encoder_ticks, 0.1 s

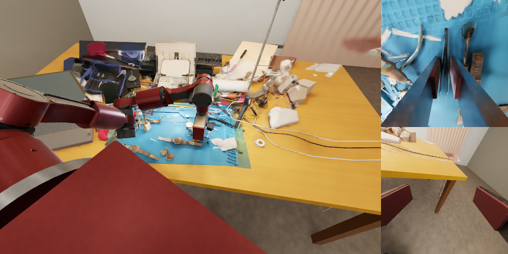R joints 74 -67 -79 -127 18 43 -8, 428 -425 89, 94 -1 -33, 9 -95 29, 92. L joints -126 -73 144 -102 -40 108 4, 517 303 12, 0 0 -100, -90 -43 0, 14. Torso joints 502. Base. Head 37 49. Camera 81 35 656, 53 39 -75, 60 -80 0
2895,1291,1145,600,2248,2532,1957,92,614,1214,3692,883,1589,3282,2095,14,502,0,0,2048,2471,2603

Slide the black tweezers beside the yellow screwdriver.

2895,1291,1145,600,2248,2532,1957,92,614,1214,3692,883,1589,3282,2095,19,502,0,0,2048,2470,2602
